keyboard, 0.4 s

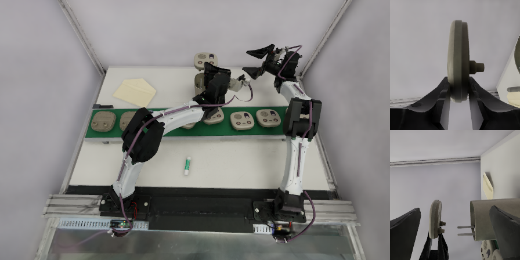R 244 649 750, -76 2 65, 0 100 -4, 88. L 50 582 634, 5 10 99, -2 100 -9, 23. Camera 844, -1 87 50, 100 1 0

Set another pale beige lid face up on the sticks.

L> x12
